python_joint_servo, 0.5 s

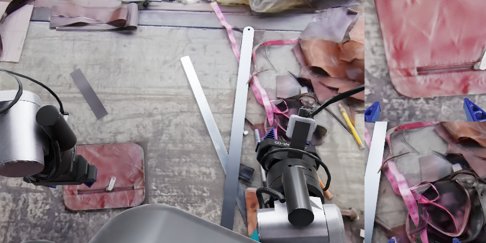R joints -9 -14 23 -123 4 66 -69, 447 -113 118, 80 16 -58, 19 -98 0, 51. L joints -9 80 -29 -138 65 80 11, 174 282 75, -5 -2 -100, 40 -92 0, 75. Camera 129 1 861, 33 13 -94, 37 -93 0
right.servo_j([-0.158, -0.251, 0.401, -2.144, 0.075, 1.161, -1.211])
right.gripper.move(0.051)
left.servo_j([-0.162, 1.390, -0.512, -2.402, 1.131, 1.392, 0.184])
left.gripper.move(0.075)

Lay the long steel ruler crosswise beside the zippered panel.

right.servo_j([-0.381, -0.208, 0.521, -1.906, 0.058, 1.297, -1.081])
left.servo_j([-0.166, 1.490, -0.358, -2.239, 1.340, 1.373, 0.391])
